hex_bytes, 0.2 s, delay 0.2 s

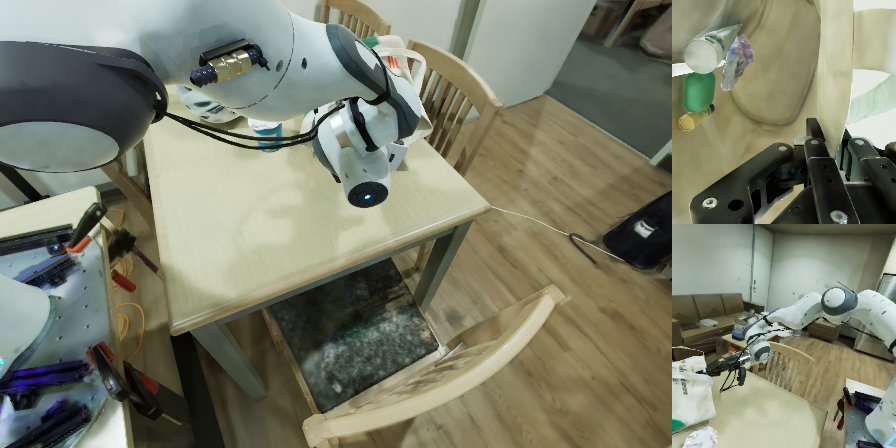R 62 436 725, 1 10 99, -46 -88 9, 12. Camera 590, 0 78 63, 100 0 0

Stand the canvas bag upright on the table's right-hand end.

7129AF78E95C894821FFC
